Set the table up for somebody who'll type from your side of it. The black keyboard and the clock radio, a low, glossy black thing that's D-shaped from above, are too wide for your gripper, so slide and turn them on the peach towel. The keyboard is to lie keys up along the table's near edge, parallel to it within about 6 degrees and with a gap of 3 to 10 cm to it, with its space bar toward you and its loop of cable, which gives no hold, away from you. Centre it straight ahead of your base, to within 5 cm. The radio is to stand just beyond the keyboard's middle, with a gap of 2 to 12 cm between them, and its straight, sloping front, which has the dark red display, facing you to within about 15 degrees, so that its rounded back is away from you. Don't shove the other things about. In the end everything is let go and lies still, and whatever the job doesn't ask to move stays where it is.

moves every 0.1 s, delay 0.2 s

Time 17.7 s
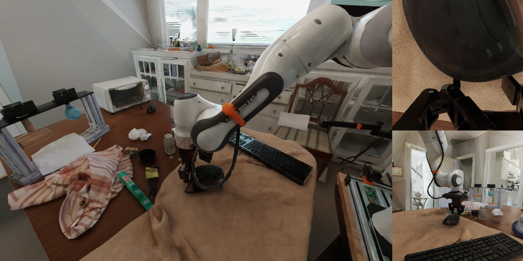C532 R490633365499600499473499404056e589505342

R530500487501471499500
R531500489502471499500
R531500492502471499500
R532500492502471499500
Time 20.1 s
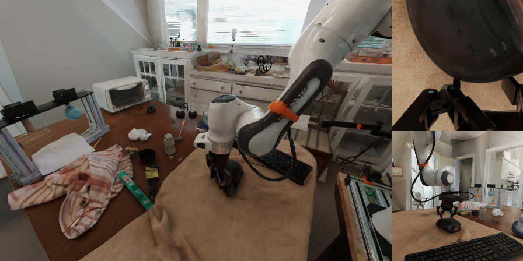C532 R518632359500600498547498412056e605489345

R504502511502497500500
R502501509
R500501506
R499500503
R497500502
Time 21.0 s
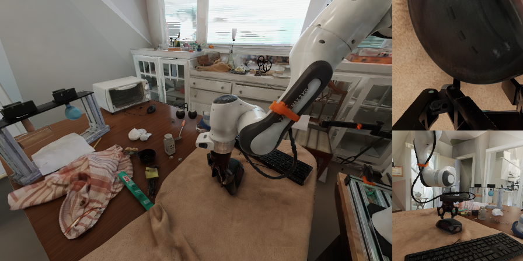C532 R519633361500600500550500413056e605489345

R497499502
R497499501
R497499501
R497499500
R497499500
R497500499
R498500499
R498500498
R499500498
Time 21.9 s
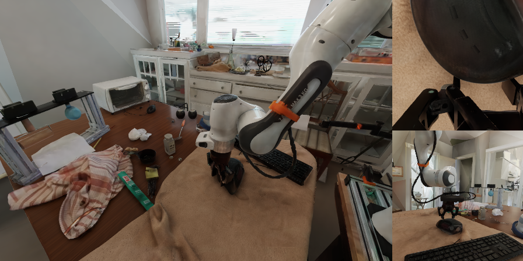C532 R519633362500600500550500413056e605489345

R499501497
R499501497
R499501497
R499501497
R500501498
hold
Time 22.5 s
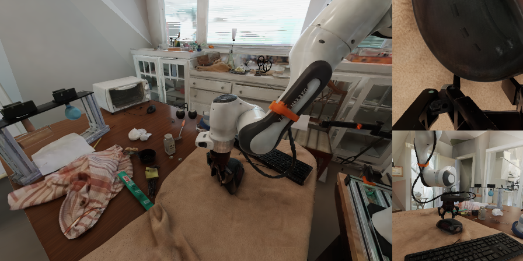C532 R519632362499600500550500414056e605489345

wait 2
R498478498
R495454496
R494432497500499499507
R496417497499497499507
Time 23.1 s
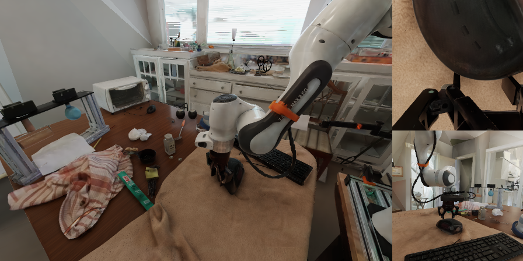C532 R518631362499600500550501414056e606488345

R505433513499496499512
R514455527499496499507
R520477539498497499505
R517492529497498499500
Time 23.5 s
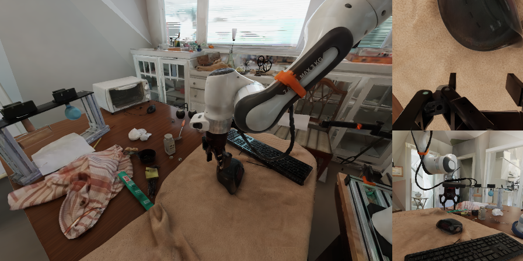C532 R514613362499600501552502415065e611482340

R515498530497498500507
R513499531497497500507
R513499536497497500505
R509499529497498500500
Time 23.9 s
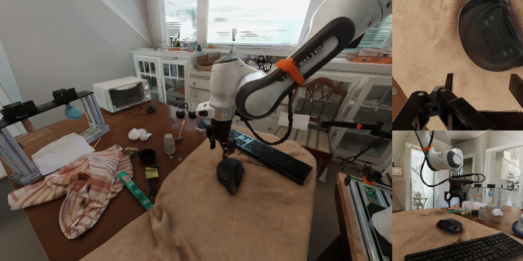C532 R520608375500600503555502416075e616480341

R509499531497498500507
R509500533496497500507
R510500538496497500505
R508500530496498500500
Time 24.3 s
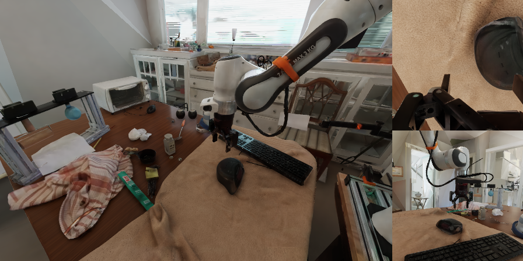C532 R523608386500600503557503418082e617481344

R508501532496498500500
R508501533497497500500
R509501538497497500500
R507501530497498501500
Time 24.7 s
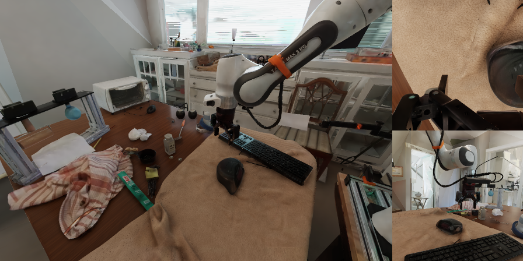C532 R527608397501600503559502419084e618482347

R507501533497498501500
R508501535496497501500
R509500540496497500500
R506501532497497500500
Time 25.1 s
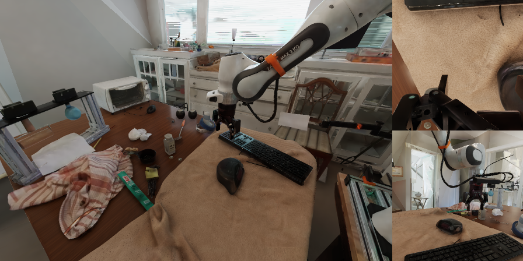C532 R530608408500600503561502421084e619484351

R505510530497497501500
R505520529497496501500
R505524528497496501500
R503532522497497501500
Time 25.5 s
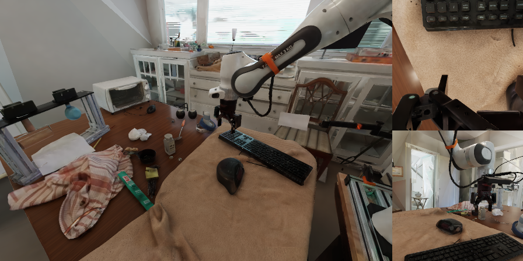C532 R534608419501600502563501422084e619487355

R499534514498498501500
R496534508
R495530505
R495524505
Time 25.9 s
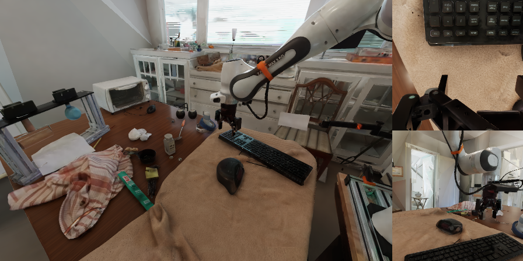C532 R536615424501600500565499424084e618492360

R496519505
R496515505
R496512505
R496511505
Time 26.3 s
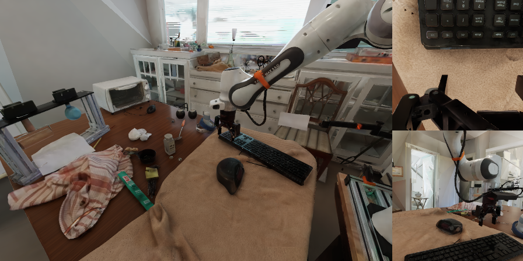C532 R536624424501600499565498424084e616496363

R496511505
R496511505
R496510504
R497507504
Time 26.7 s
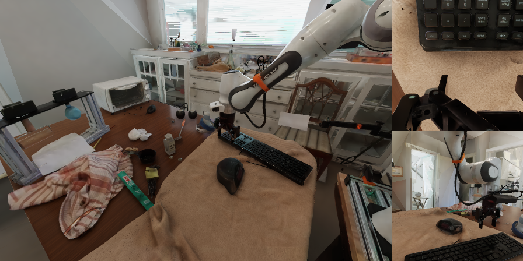C532 R535627424501600499566498424084e615498364

R497504504
R497502505
R497501505
R497501504
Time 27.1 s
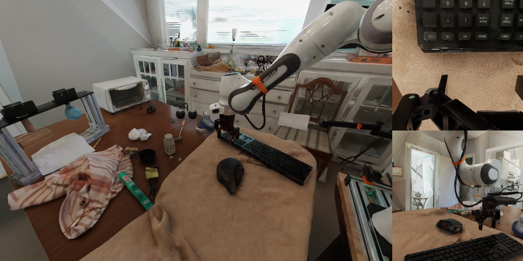C532 R535629424501600499566498425084e615499365

R497502503
R498502502
R499501501
hold
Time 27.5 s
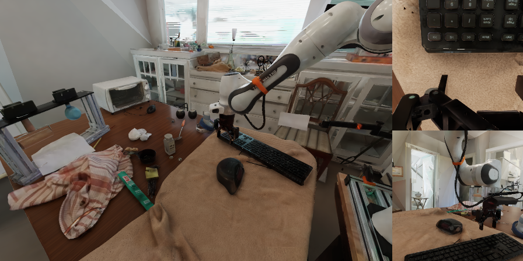C532 R535629425500600500566500425084e614499365

hold
hold
hold
R501515499
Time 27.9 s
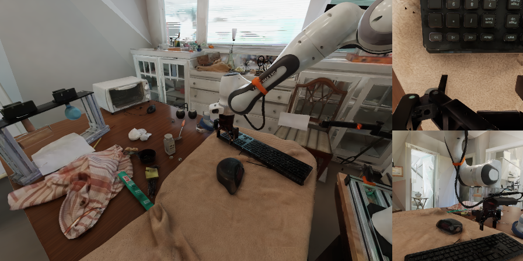C532 R535629425500600500566500425084e614500365

R501530499
R501529498
R501523499
R501513501
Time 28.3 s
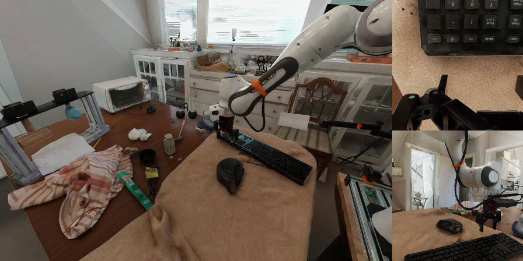C532 R535633425500600500566500424084e614501366

R503503505
R505498507
R508496510
R512496511
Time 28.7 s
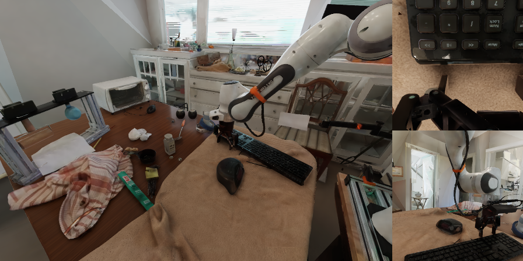C532 R536638425500600500565500424084e613504367

R514496513499501500500
R515497514499503500500
R515497516499505500500
R516497517499507500500
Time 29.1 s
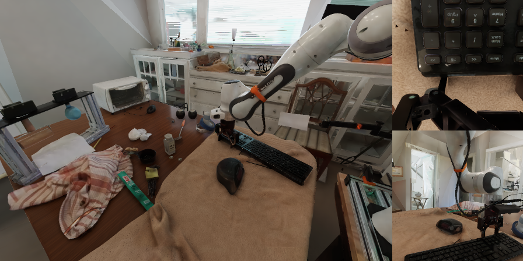C532 R538638428500600501564500423084e613504368

R517498519498509500500
R519498519498511501500
R520499519497511501500
R521500518497512501500
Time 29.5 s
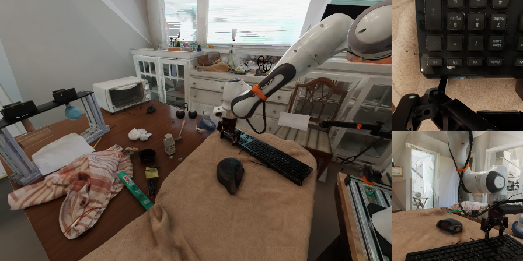C532 R541637433501600502559501420084e615504369

R521501518497512501500
R522502517497512500500
R523502517497512500500
R524503516497512500500
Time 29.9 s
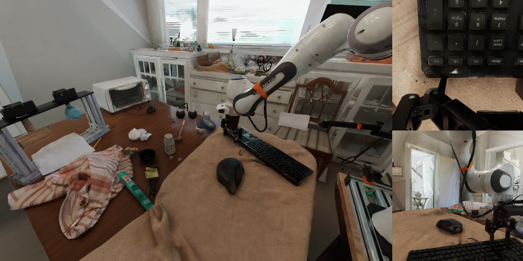C532 R546636439500600503551502414084e616504370

R525504515496512500500
R526504515496512500500
R528505514496512500500
R529505514496512500500
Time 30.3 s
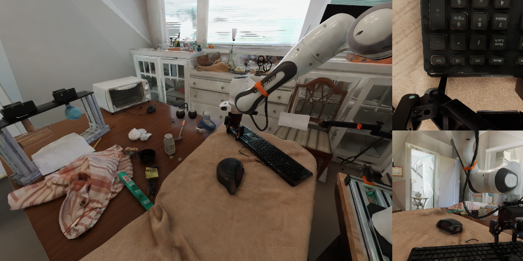C532 R550636444500600503542503409084e618504371

R530506513496512500500
R531506512496511500500
R531506510496511500500
R532506509496511500500
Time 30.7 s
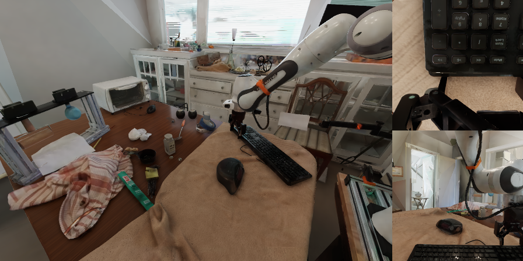C532 R556635449500600503531503405084e620504372

R531506508496511500500
R531505507496511500500
R532505506496511500500
R532504505496511500500
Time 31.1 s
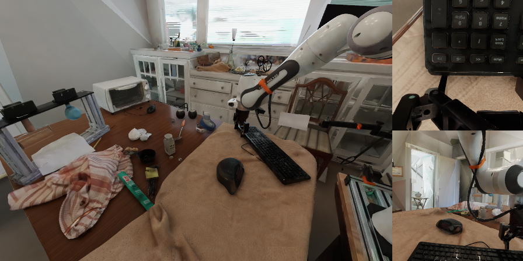C532 R562636454500600503521503402084e622505373

R533504505496511500500
R534504504496511500500
R535503503496511500500
R536503502497511500500
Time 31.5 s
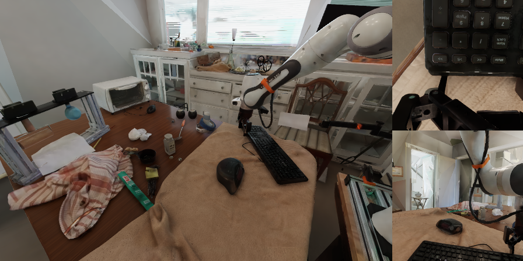C532 R568636457500600503510503401084e624505374

R536503500497511500500
R534502498497510500500
R530502495497508501500
R523501493497506501500
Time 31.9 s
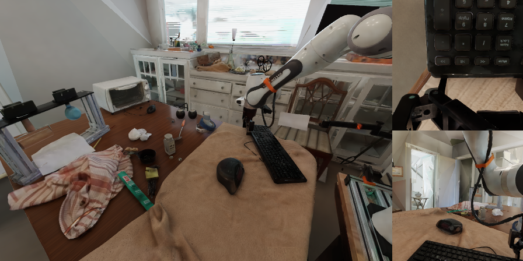C532 R574636460501600503501503400084e625505374

R521501491497505501500
R521500491497505501500
R522500490497505501500
R523500491497505501500
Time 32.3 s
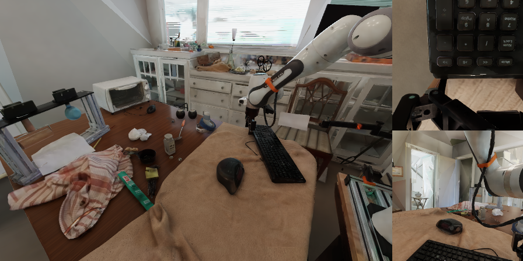C532 R579637462501600503494503400084e626505375

R523499490497505501500
R521499490497504501500
R518499489497503501500
R515499488497502501500
